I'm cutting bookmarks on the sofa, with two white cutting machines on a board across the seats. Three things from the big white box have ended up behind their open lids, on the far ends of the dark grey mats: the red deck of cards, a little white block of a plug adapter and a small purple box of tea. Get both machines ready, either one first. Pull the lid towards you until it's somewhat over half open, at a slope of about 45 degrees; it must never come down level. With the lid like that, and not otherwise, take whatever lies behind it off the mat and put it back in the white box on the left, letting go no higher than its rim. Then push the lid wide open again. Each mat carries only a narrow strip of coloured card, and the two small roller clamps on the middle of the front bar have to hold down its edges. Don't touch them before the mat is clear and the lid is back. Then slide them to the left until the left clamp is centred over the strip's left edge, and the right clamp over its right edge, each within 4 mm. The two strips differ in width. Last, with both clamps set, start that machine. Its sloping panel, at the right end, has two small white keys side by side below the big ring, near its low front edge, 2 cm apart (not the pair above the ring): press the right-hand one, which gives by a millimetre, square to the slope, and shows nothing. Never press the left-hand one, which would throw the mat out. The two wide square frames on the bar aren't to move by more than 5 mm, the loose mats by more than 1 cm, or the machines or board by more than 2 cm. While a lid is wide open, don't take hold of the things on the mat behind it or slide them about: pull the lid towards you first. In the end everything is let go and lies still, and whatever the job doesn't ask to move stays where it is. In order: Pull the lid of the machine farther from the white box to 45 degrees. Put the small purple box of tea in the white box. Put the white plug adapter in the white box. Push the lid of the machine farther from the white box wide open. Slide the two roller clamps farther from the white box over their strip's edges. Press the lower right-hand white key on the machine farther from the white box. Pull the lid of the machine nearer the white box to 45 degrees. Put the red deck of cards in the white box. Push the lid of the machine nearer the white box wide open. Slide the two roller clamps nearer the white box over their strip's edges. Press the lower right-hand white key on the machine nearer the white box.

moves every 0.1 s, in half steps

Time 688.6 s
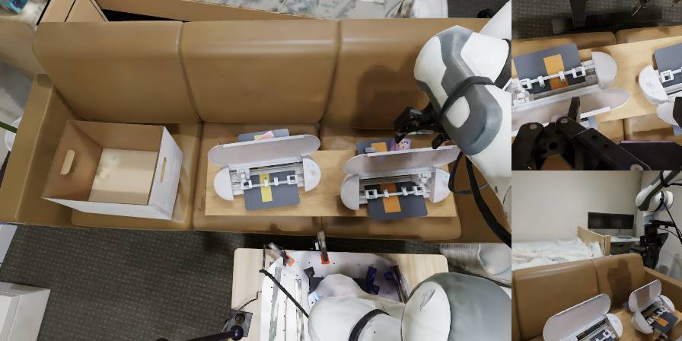C574 R594674312488595472402493516089e558569226

R528544492506494498500
R556588483514490496500
R589638471520482494500
R609666459523478492500
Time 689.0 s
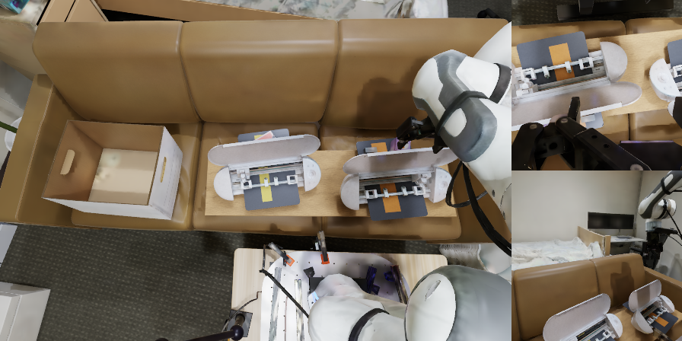C574 R601687311491597479401494511089e559570228

R614672455523478492500
R608666457523478492500
R596648464522478493500
R584634472521480496500
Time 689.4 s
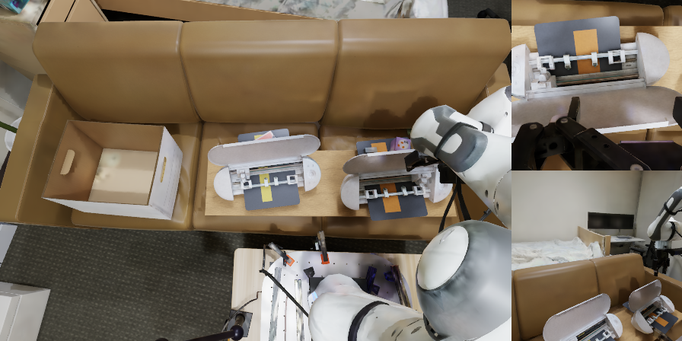C574 R617711305497599490400497500089e564573236

R572612480518482495500
R563596483516486495500
R550572489512488497500
R536554493511490498500
